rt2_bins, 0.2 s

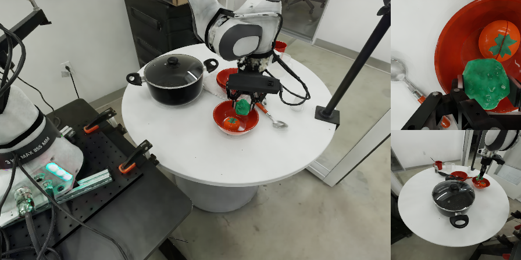R 552 -202 81, -1 0 -100, -51 86 1, 52. Camera 62 -456 574, 46 47 -76, 69 -73 -3

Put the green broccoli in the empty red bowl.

0 128 128 117 128 128 128 219
